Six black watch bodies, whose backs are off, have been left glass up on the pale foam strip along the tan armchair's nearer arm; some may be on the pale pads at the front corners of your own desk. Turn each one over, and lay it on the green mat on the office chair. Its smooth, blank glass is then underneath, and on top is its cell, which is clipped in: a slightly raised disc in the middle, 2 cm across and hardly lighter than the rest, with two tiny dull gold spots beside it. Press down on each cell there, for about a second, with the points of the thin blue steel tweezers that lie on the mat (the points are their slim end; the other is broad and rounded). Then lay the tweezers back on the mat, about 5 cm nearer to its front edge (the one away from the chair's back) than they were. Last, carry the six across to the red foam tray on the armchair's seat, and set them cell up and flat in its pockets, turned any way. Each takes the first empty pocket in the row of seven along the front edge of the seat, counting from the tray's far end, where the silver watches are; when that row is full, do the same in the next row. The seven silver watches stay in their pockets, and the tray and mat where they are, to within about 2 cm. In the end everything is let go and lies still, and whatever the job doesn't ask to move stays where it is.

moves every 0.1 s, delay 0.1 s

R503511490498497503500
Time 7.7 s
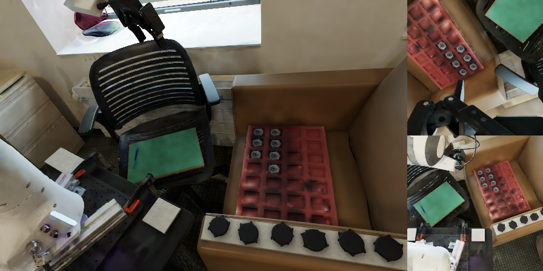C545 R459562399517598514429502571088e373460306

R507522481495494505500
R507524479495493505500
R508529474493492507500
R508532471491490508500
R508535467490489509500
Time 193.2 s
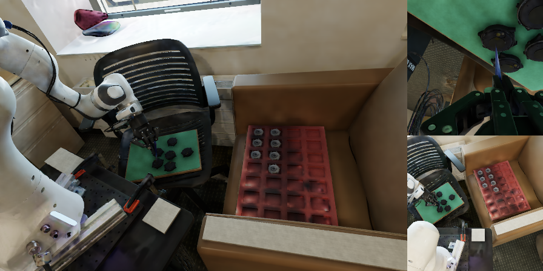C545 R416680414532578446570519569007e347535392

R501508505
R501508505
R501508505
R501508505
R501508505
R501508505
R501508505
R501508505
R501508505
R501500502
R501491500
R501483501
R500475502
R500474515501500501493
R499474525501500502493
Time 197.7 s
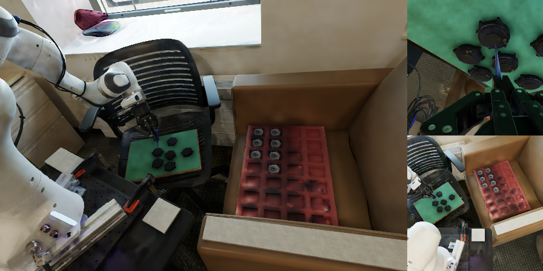C545 R416678431528581448570520569007e354538395

R500502499
R500505499
R500507499
R500508500
R499508501
R497507502
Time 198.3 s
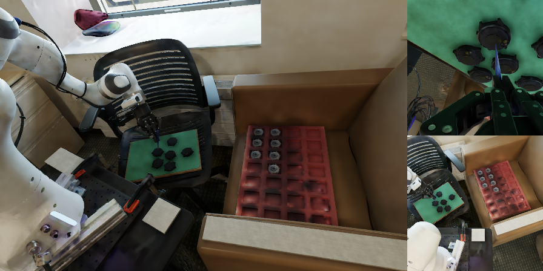C545 R416680430528581448570520569007e353539395

R496508503
R495509504
R495509504
R495509503
R495509503
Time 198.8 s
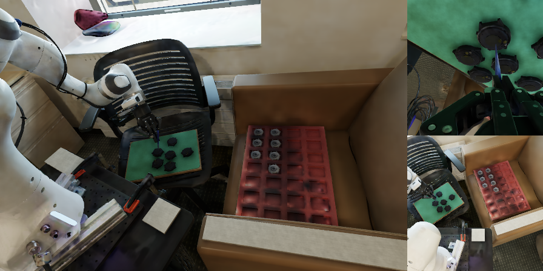C545 R416680430528580447570521569007e353540395

R495508503
R495508503
R495508503
R495508503
R495508503
R495508503
R495508503
R495508503
R495508503
R495508503
R498499502
R501490500
R501482500
R500474500
R500467499
R500462496
R499467494503494504493
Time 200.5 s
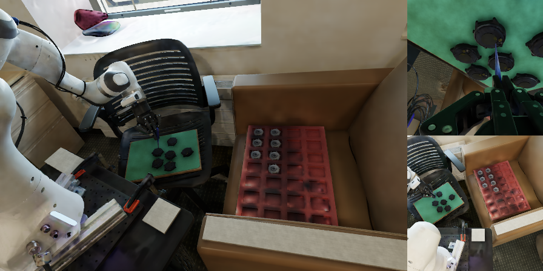C545 R416677432529580448569519570007e352538395

R498474491505487507493
R497481490507481510493
R495485488507479512493
R492488486507478514493
R491488487507477515493
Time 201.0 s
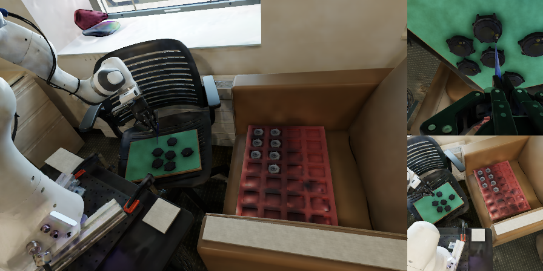C545 R416673434532586459553519582007e350531393

R491488487507477516493
R490488488506477517493
R490487489506477518493
R489487490505477518493
R489487490505477518493
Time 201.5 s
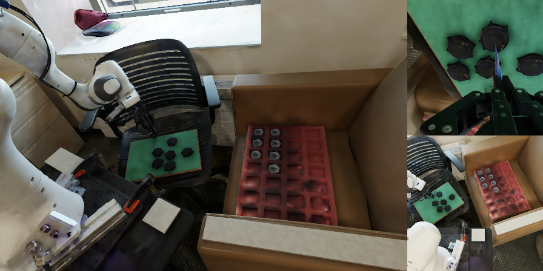C545 R415675432527593474523520595007e354522393

R488487490504477518493e552456501
R487487489503477518493
R487487490502476517493
R487487490502476517493
R487487490501476517493
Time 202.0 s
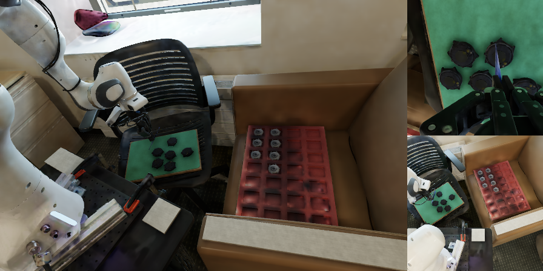C545 R411676430512598483488519598007e371514395

R487488489500475516493
R487488488500475516493
R487489488499475515493
R486491487499476515493
R486492485497476515493
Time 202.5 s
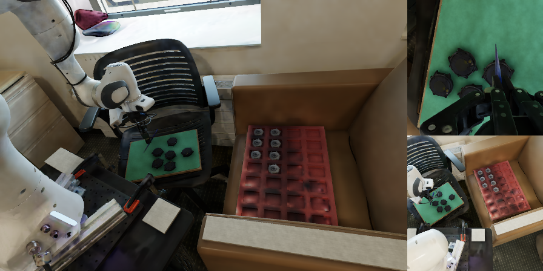C545 R406678428498598483457515589007e386511396

R484492484495476515493
R484492484494476515493
R484493486494476515493
R485495487493476514493
R485498487492476514493
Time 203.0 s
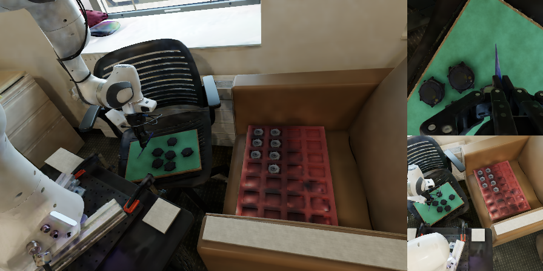C545 R400678423486595474432510572007e394512395

R485502486491477513493
R485505486491477512493
R485508485490477511493
R485509485490477511493
R485509485489477510493
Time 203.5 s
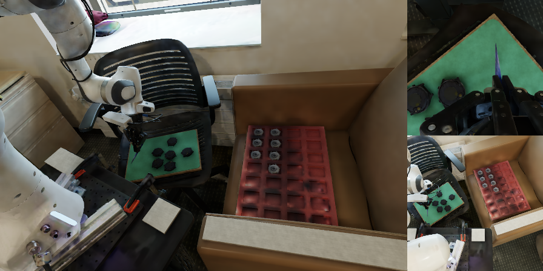C545 R394680419481590460415506552007e397515396

R485509485488477509493
R486513485487478508493
R485517486486478507493
R489522491486482505493
R493524495488486503493
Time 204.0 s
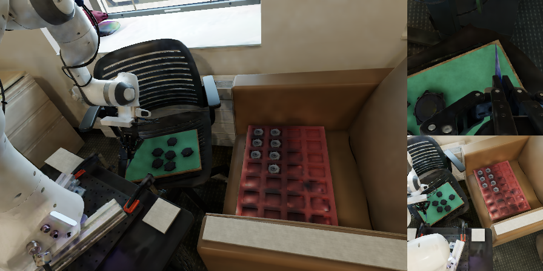C545 R385685413483578440404500527007e395526399

R498523499490489502493
R502519500492491501493
R505515501495494500493
R506512502497495499493
R506509501498496499493
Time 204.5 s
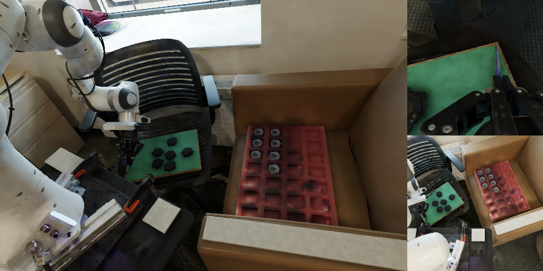C545 R383692412486572432402499519007e392537400

R506507501498496498493
R506507500498497498493
R506506500499497498493
R507504499499497498493
R507501498499497498493
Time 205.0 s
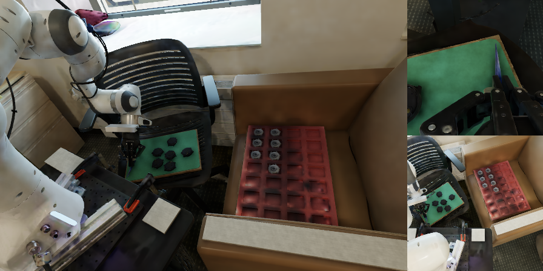C545 R383696413486572432402498519007e392542400

R507498498499497498493
R507498498499497498493
R507498498499497498493
R507498498499497498493
R506498498499497498493
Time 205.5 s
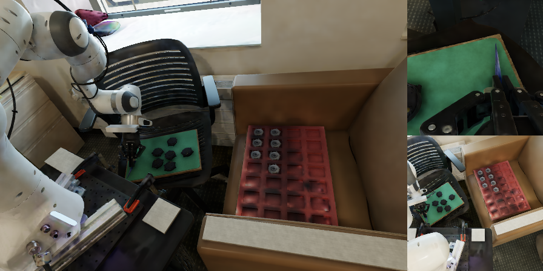C545 R383696413487571431402499518007e392543400

R504498499
R503498499
R502499500
hold
hold
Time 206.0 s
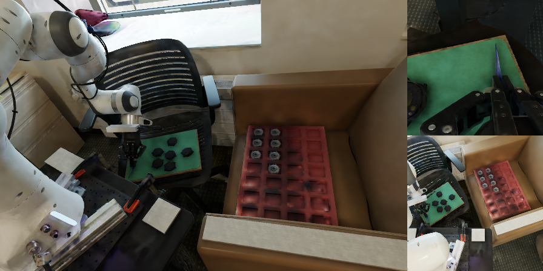C545 R384696412489571430401500516007e391543400

hold
hold
hold
hold
R499499500500500500519
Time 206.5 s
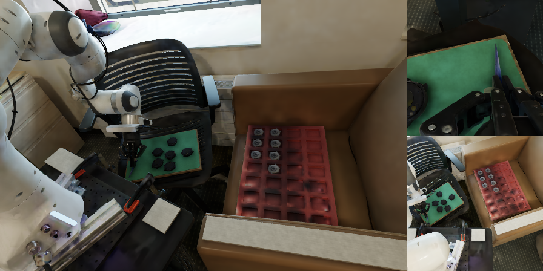C545 R385696412489571430401500516007e391543400

R499499501500500500519
R499500501500500500518
R499500501500500500509
R501488500504500500511
R503475500508501499511
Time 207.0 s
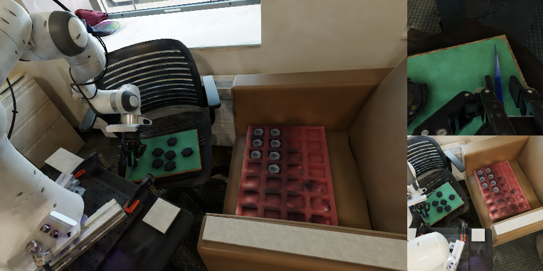C545 R384696413489571430401501516027e391542400

R507461501513506498525
R510449500517511497516
R511454498516519497520
R510464496514524498511
R510477494511527498508
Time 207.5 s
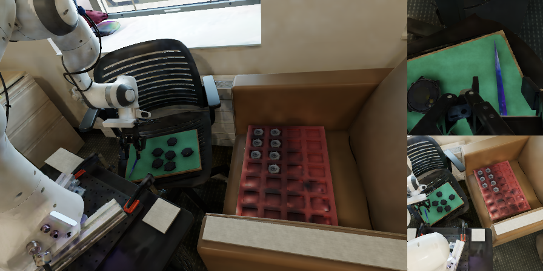C545 R388686417485582444404502528058e394528399

R509487496510529498500
R506493498510529497507
R505494502510530497500
R504493503509529496507
R505491505509529496500
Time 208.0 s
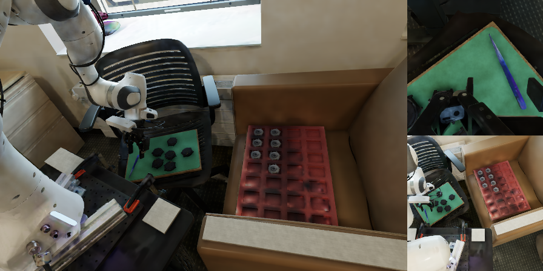C545 R392685417473588460419502559066e402520396

R506490505508529495507
R507489505508530495500
R508489505507530494506
R509489505506529493500
R510488504506529493506
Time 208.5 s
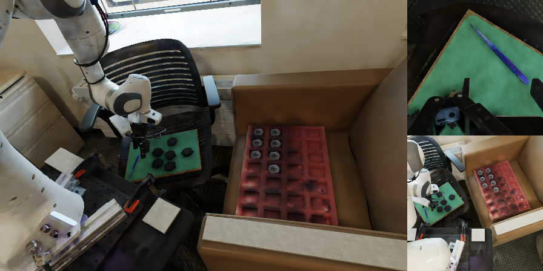C545 R395686420468592476442501581075e407518394

R510488504505529493500e516486490
R510488504505529492500
R511488503504529492500
R512487503503529492500
R512487503503529492500
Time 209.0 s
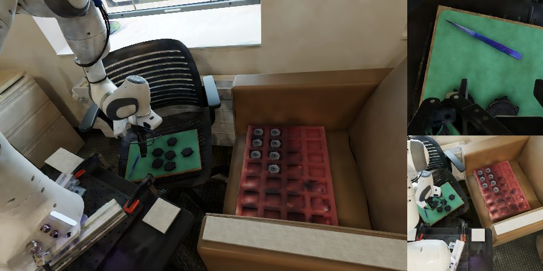C545 R398685423472596491473501596080e410517393

R513487503502529491506
R513487502502529491505
R513487501501529491506
R514487501500529491500
R514487501499529491500
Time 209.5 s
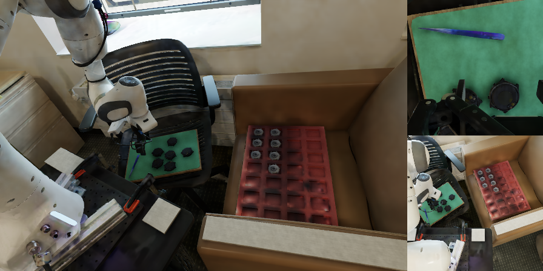C545 R402684426480598501509500600086e410517393

R515487501498528491500
R514487502498528490500
R516487503497528490500
R516487504497528490500
R516488505496528490500
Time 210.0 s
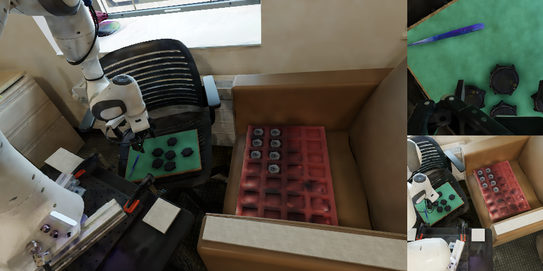C545 R406682427490599503543501590087e403516395

R512493504497522493500
R509498503498516495500
R507502500499512497500
R508506498499510498500
R509509497498509499500
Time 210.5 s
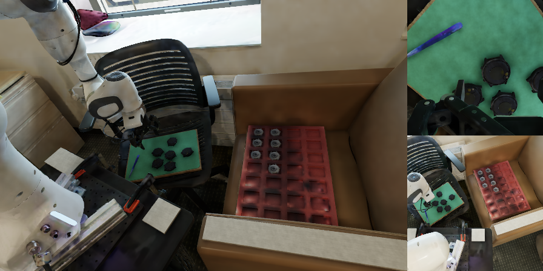C545 R408681430499600502562499579087e390515397

R509511497498508499500
R507510497499507498500
R505508498499505498500
R503506497499503499500
R504503497
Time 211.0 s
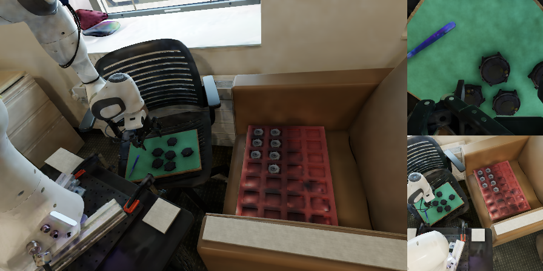C545 R410684430500600500568500574087e388518398

R504502497
R504501497
R504501496
R503501497
R501501497
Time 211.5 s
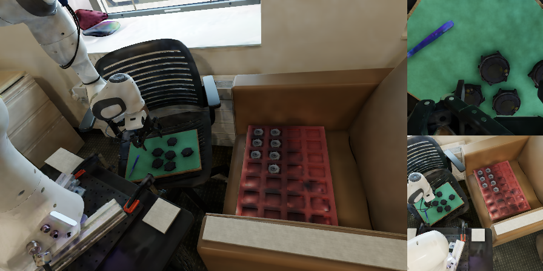C545 R411684429500600500569500573087e387518398

hold
hold
hold
hold
hold
hold
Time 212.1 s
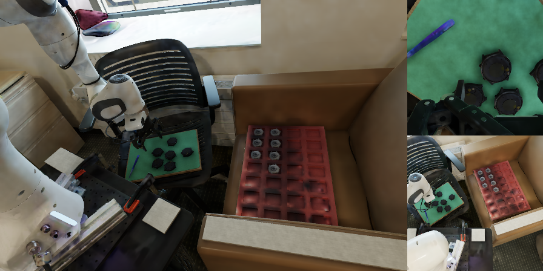C545 R410684429500600500569500572087e387519398

R501510501501499500493
R501520503501500500493
R501530503501500500490
R501536504501501500495
R502534503501501499494
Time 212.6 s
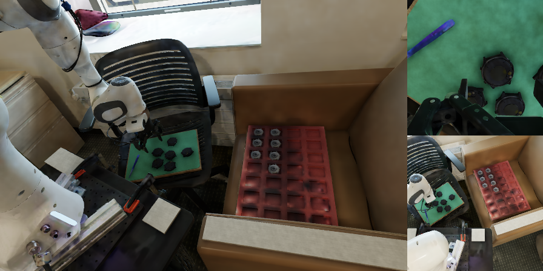C545 R410688429500600499568501573077e387522399

R503530504
R503521505
R502512505
R502506505
R501502504
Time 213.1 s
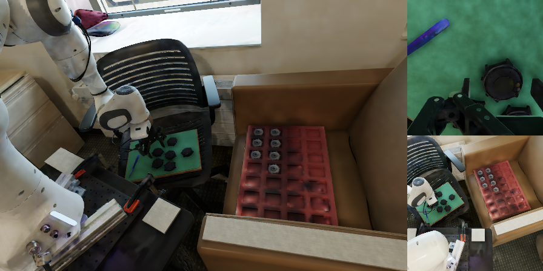C545 R410697429500600499568501573074e388531400

R501501504502501500492
R501501503502501500492
R501501501501501500460
R501501500500500500460
R501501500500500500460
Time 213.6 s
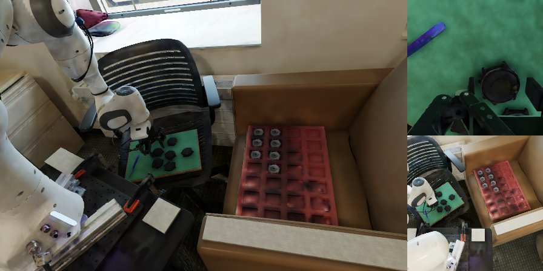C545 R411697430500600500569500572053e389531400

R500501500500499500460
R499489500500499500460
R500477500500499500460
R511462494500497500460
R523447487500496500490
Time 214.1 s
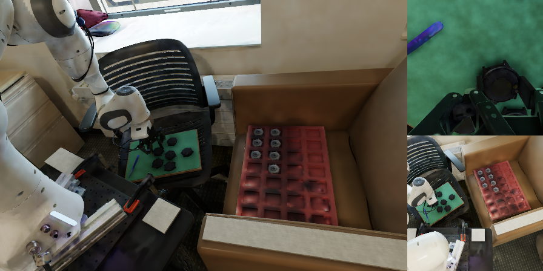C545 R411696431501600501568498573046e391529400

R534452479499494501490
R542462473498494502490
R545474470498493502490
R531484474498495502490
R528488475498494502490
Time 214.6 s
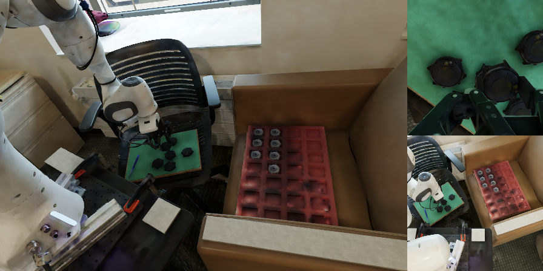C545 R426687426502600502564497577046e399522397

R527489478499493502490
R531489478499492501490
R524489483499495501490
R527489483499495501490
R530489483499494501490
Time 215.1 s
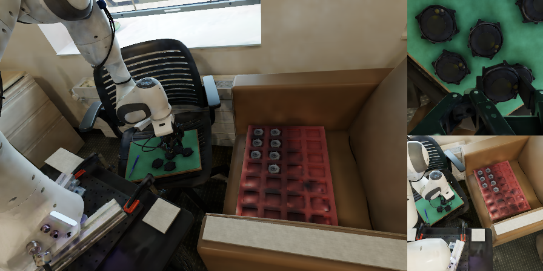C545 R440687419502600501558498582046e412521393

R535489481499493501490
R529489484499494502490
R531489485499495502490
R533490486500494502490
R537490486500493503490e521491486
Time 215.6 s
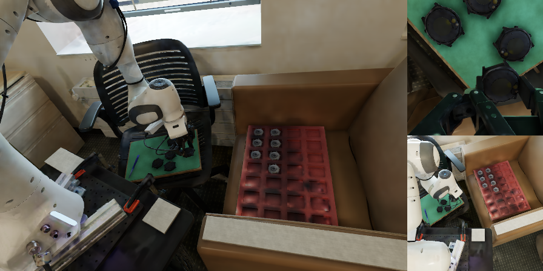C545 R453686413503600501551498586046e420521390

R528491489499495503490
R531492488499495503490
R533492489499494503490e516494488
R537493488499493503490
R529494490499495503490
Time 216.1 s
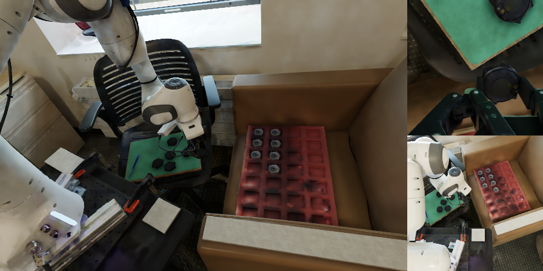C545 R467685409503600501545498589046e427521386

R532495488499495503490
R534496489499494503490
R538497488499493503490
R530498491499495503490
R532500490499495503490
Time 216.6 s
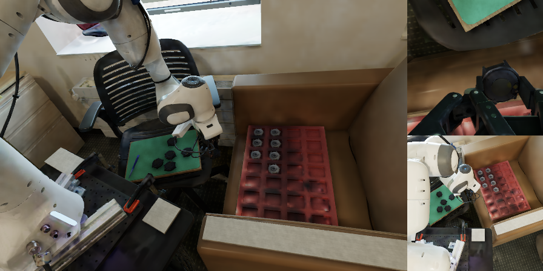C545 R480684405502600501539498592046e433521382

R534501490499494502490
R540501490498493502490
R531501492498494502490
R534501492498494502490
R536501493499494502490
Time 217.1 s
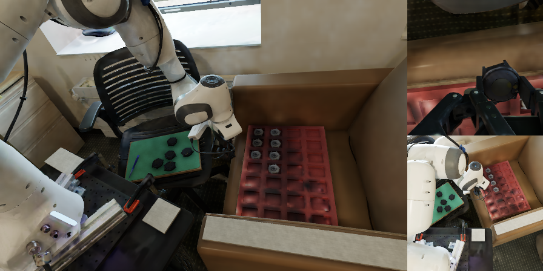C545 R495683402502600501532498595046e439524377

R541501492499493502490
R532502493499495503490
R533508493498495503490
R533514494498495502490
R532517496498494502490
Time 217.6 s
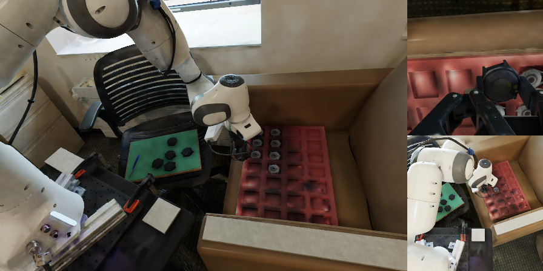C545 R507684399502600502527498596046e443528374

R523524497498495502490
R514527499498497502490
R507527500498498502490
R503524502
R501516502
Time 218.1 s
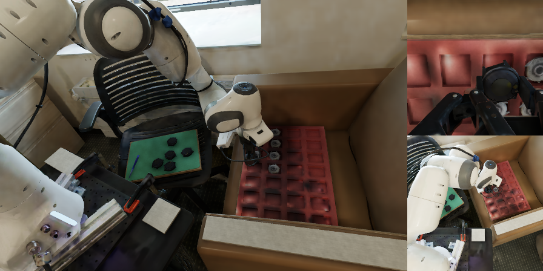C545 R514692397502600502524498597046e446537372

R501512502
R501509502
R500508501
R500508500
R499509500
